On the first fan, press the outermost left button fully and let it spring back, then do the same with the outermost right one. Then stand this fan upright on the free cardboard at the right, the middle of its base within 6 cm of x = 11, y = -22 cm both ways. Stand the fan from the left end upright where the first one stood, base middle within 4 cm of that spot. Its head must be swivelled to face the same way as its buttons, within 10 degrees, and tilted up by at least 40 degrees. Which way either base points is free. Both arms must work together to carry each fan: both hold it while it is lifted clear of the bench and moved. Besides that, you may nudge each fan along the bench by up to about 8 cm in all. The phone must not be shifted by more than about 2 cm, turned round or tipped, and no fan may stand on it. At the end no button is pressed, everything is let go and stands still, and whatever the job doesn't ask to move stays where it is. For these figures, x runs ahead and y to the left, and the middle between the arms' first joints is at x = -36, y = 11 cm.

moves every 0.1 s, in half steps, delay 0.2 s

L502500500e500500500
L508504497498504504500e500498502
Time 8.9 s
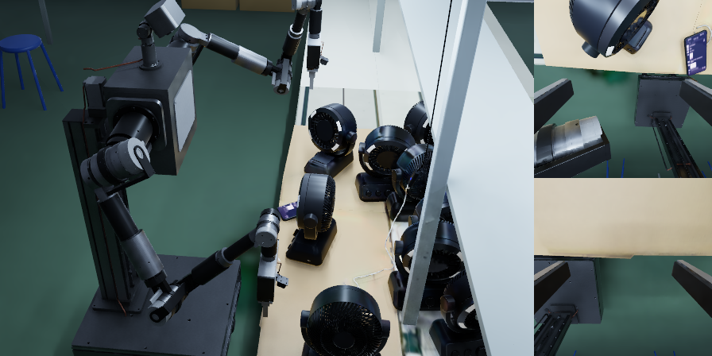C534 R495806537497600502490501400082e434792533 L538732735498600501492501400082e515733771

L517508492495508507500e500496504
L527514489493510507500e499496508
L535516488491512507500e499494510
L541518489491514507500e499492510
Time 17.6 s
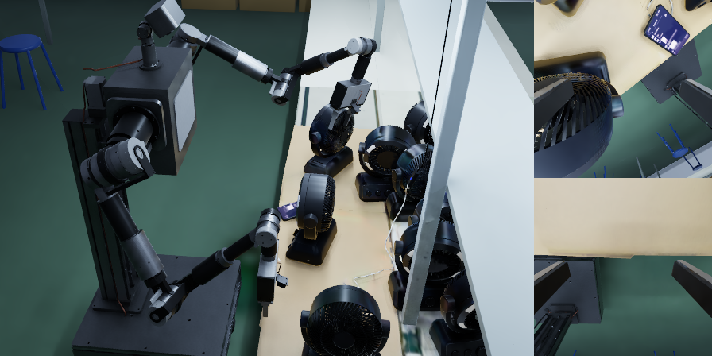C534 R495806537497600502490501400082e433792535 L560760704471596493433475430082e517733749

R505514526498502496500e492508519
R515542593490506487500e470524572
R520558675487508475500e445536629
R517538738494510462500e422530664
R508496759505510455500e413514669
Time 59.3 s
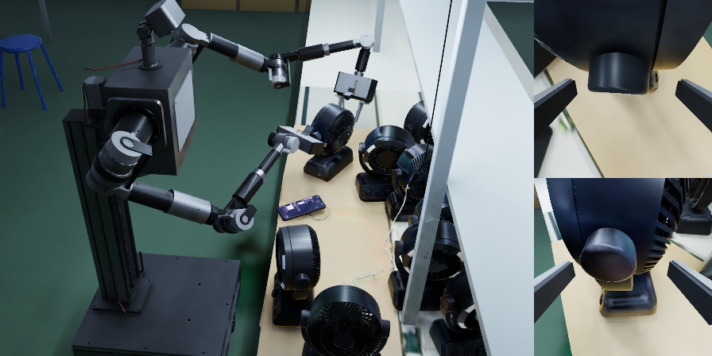C534 R544781716553544572577509437074e466771584 L576781757475588460423507563076e508735786

R502504502 L498504498
R500504502 L498504500
R500504502 L500504500
R500504502 L500506500
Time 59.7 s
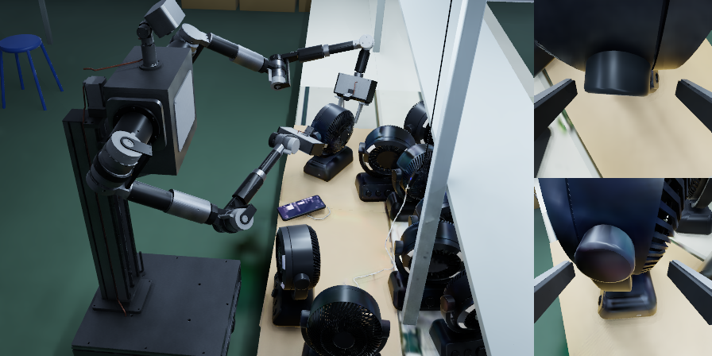C534 R544782717553544572577509437074e466771585 L575782757475588460423507563076e508736786

R500504502 L500504498
R500504502 L498504498
R502504502 L500504500
R500504502 L500504500
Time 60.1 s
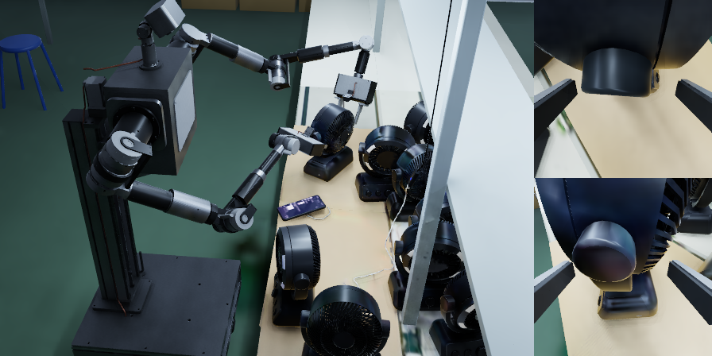C534 R544783717553544572577509437074e466771585 L575783757475588460423507563076e508736786

R500504502 L500504498
R500504502 L500504500
R500504500 L498504500
R500502500500498500460 L498502500500500500460
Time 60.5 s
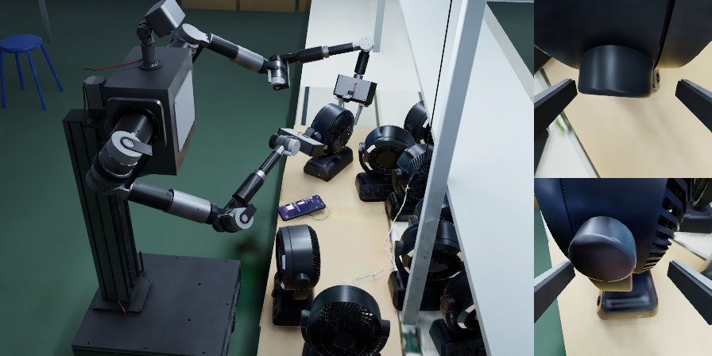C534 R545784717553544572577509437074e466771585 L575784757475588460422507563076e508737786

R500500500500500500460 L500500500500500500460
R500500502500500500460 L500500500500498500460
R500500502500500500462 L500500500500498500461
R500500500500500500464 L502500500500500500465
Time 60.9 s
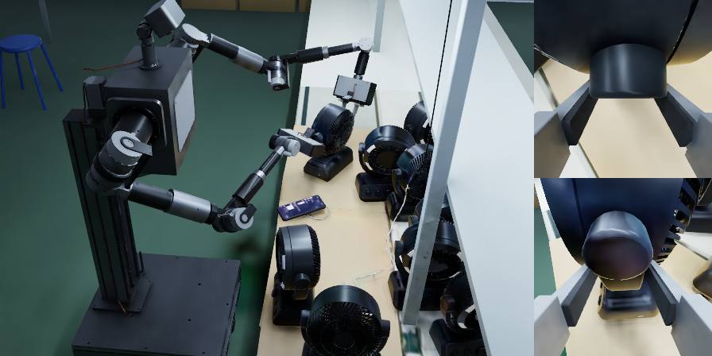C534 R544784718553544572578509438037e465771585 L575785757475588460422506563038e508737786

R500500500500500500464 L500500500500500500465
R500500500500500500464 L500500500500500500465
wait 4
R500488500 L500488500
R500476500 L500476500
R500472500 L500472500
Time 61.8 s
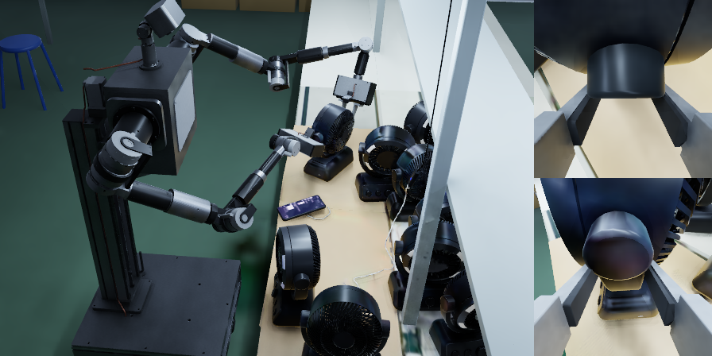C534 R545784717553544572578509438036e466771585 L575785757474588460422506563036e508737787

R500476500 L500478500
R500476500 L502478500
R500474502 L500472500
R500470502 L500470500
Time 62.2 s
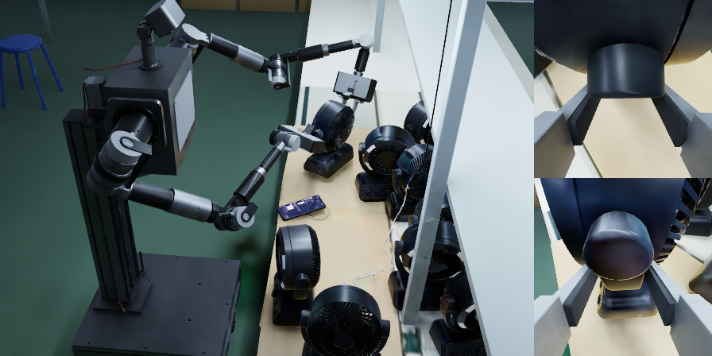C534 R544779717553545572578509438036e467769586 L575780756474588460422506563036e508735786

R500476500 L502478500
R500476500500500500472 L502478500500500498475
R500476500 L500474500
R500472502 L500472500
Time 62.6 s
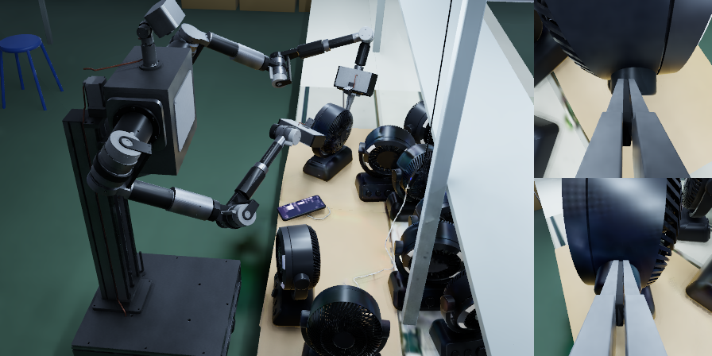C534 R545774717553545572578509437000e468768586 L575775756475588460422506563000e509733787

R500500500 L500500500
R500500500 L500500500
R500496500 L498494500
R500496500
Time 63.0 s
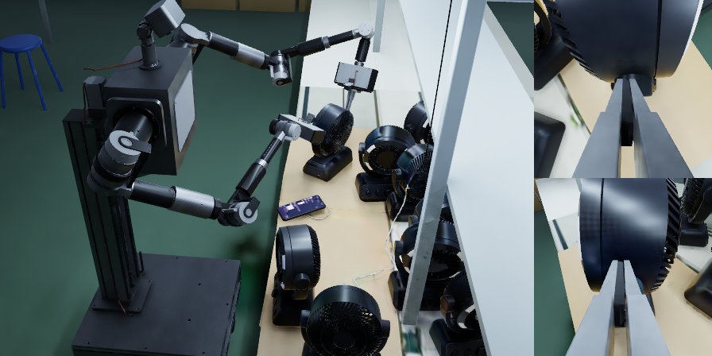C534 R544771718553544572578509438000e469767587 L575771756475588459422507563000e509732787

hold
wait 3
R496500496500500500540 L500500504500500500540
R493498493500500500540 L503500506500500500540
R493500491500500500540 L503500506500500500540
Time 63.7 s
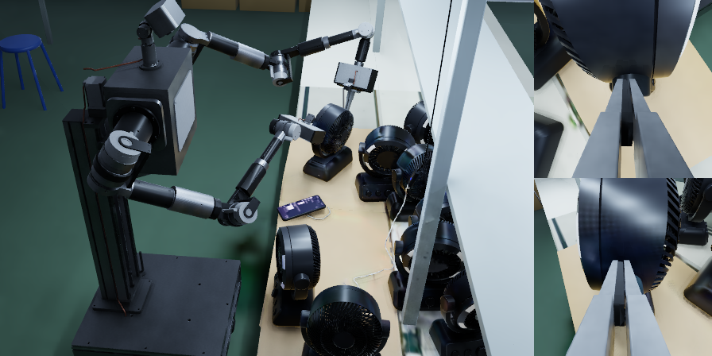C534 R544770718553544572578509438011e469767587 L575771756475588460422507563011e509732787

R495500491500500500540 L502500504500500500540
R495500493500500500524 L502500504500500500524
R495500495500500500505 L503500506500500500506
R496500496
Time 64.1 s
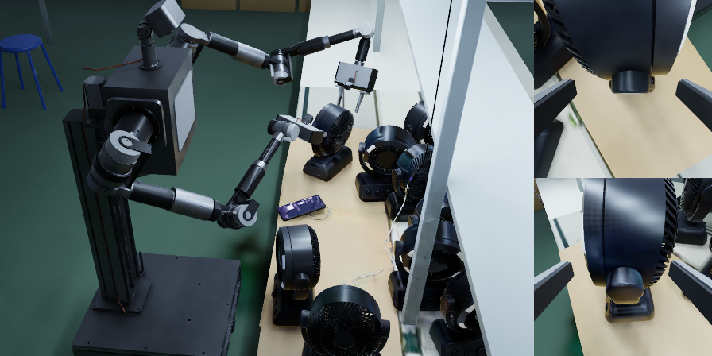C534 R543770716553544573578509438079e469768585 L576771757475588459422507562079e510731787

R495500495
R495500495 L500500502
R498500496 L500500504
R498500496 L502500504
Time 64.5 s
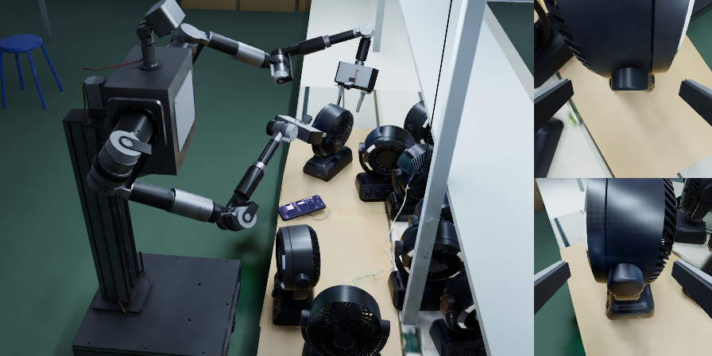C534 R542770715553544573578509438081e469769584 L576771758475588459422507562082e510730787

R498500496
R498500496 L500498502
R496500496 L500500504
R496500496
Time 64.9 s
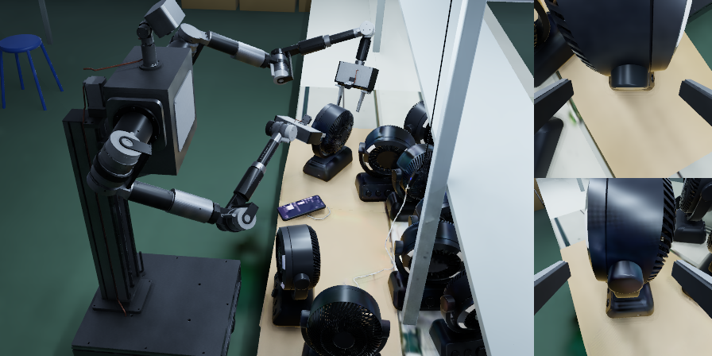C534 R541770714553544573578509438081e468769583 L576771758475588459422507562082e510730787

R498500496 L502500502
R498500496 L502500502
R498500496 L500500502
R498500496 L500500504
